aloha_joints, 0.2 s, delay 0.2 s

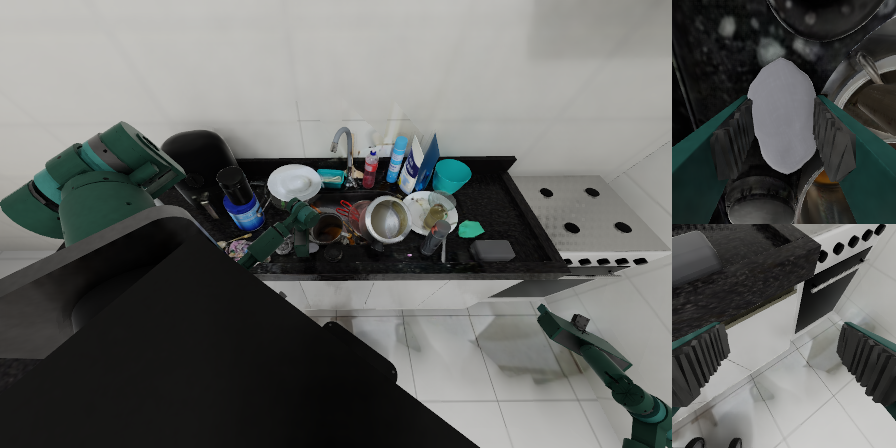R joints -102 79 115 -98 25 43 -12, 562 -455 99, 75 2 -66, 1 -100 -1, 80. L joints 76 103 -99 -85 15 95 -136, 332 397 19, 2 1 -100, 79 62 3, 40. Torso joints 186. Base. Head 34 56. Camera 50 45 846, 46 32 -83, 56 -83 -1
[1.328, 1.797, -1.727, -1.475, 0.258, 1.660, -2.371, 0.49, -1.783, 1.374, 2.007, -1.708, 0.443, 0.757, -0.205, 1.00, 0.186, 0.000, 0.000, 0.000, 0.600, 0.977]

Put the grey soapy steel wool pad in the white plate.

[1.322, 1.794, -1.726, -1.521, 0.256, 1.721, -2.364, 0.39, -1.783, 1.374, 2.007, -1.708, 0.443, 0.757, -0.205, 1.00, 0.186, 0.000, 0.000, 0.000, 0.598, 0.977]
